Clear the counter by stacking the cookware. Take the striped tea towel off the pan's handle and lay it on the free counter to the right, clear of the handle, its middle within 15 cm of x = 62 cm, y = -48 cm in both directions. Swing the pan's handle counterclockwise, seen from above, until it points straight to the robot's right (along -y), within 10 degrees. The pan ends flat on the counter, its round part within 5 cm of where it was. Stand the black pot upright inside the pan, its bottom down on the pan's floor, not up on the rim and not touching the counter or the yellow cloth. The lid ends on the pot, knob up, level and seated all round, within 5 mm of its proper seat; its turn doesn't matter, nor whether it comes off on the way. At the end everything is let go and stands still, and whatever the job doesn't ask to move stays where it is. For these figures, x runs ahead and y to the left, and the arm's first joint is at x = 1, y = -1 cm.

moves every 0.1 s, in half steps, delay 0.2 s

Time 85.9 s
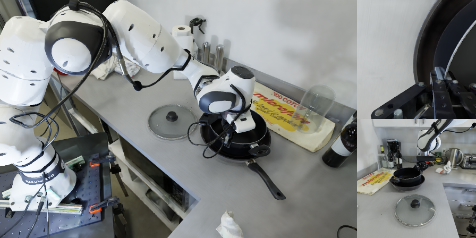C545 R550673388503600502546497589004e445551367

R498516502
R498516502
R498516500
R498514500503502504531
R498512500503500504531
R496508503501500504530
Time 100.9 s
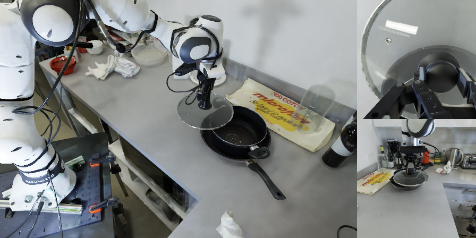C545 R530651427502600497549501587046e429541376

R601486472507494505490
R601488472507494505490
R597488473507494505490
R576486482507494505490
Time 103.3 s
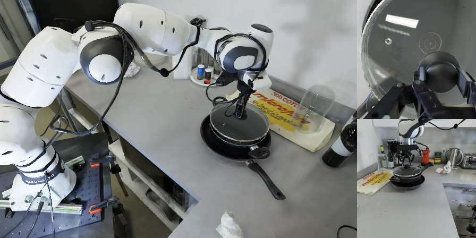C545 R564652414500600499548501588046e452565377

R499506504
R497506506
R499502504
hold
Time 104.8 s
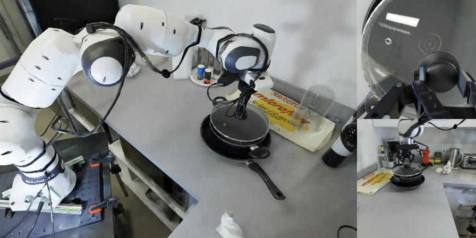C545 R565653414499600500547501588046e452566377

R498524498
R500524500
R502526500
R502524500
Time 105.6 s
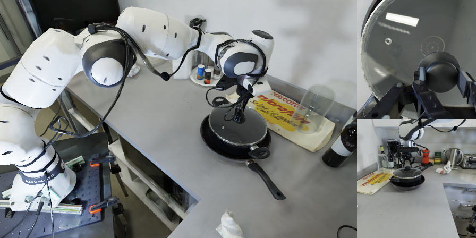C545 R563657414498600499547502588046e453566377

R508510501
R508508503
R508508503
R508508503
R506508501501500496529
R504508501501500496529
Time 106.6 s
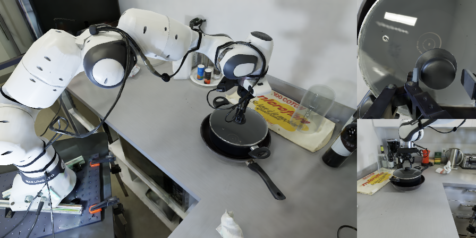C545 R566658415501600500547499588066e453567377

R492506497
R494502499
R496500499
hold
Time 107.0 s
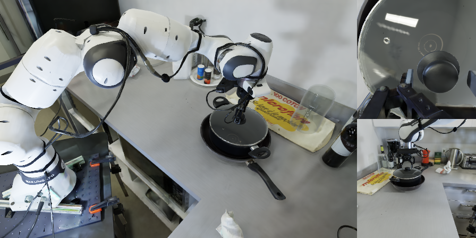C545 R565660414500600500547500588075e453567377

hold
hold
hold
hold
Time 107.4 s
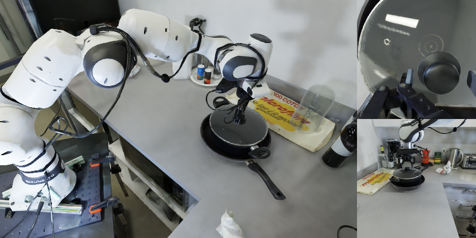C545 R565660414500600500548500588075e453567377

hold
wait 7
R502462498
R502426498
R490384503500498500505
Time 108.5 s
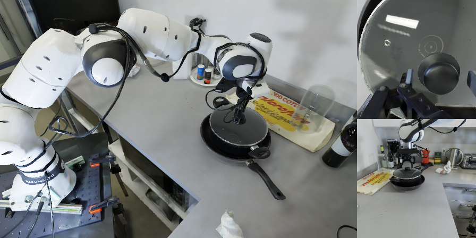C545 R564659414500600500547500588075e452566377

R479358509500498502505
R466348517498498502512
R457350522498500502508
R468398516498500502506
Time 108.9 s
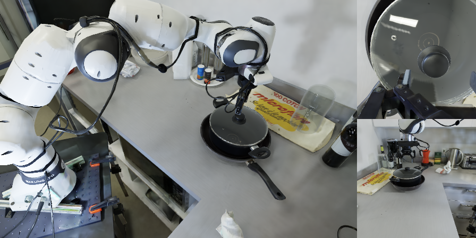C545 R563644415501600501547499588081e449561376

R481446509
R496488499
R503510494
R503514494
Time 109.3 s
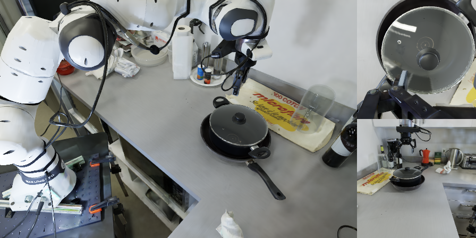C545 R558626418501600501547499588088e444554376

R504512497
R506510499
R506504501
R506500503
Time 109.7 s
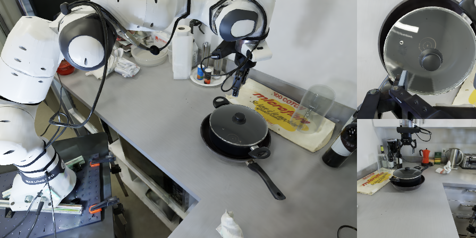C545 R557628417500600500547500588088e444554376

R506496503
R506496501
R504496501
hold
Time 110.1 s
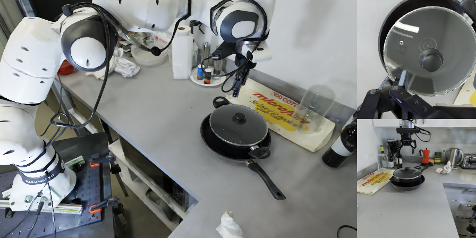C545 R558628417499600500547500588088e445555376

hold
hold
hold
hold
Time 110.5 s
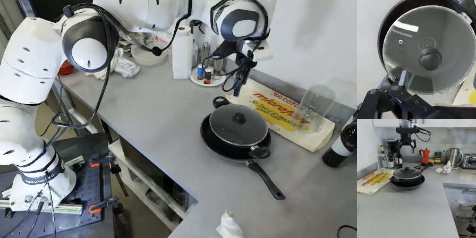C545 R558628418500600500547500588088e445556376

hold
hold
hold
hold
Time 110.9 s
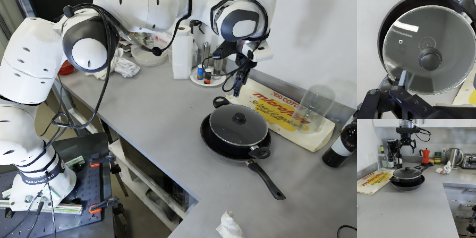C545 R558628418500600500547500588088e445556376

hold
hold
hold
hold
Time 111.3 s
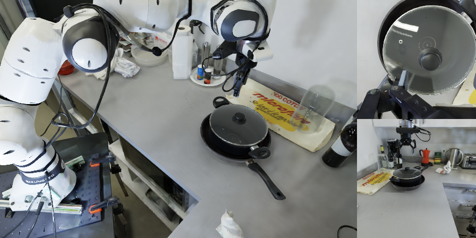C545 R558628418500600500547500588088e445556376

hold
hold
hold
hold
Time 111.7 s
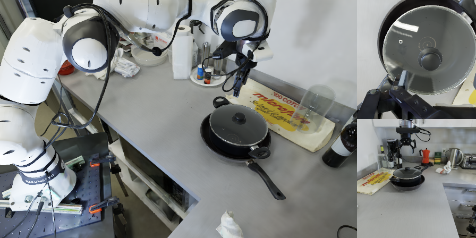C545 R558628418500600500547500588088e445556376

done
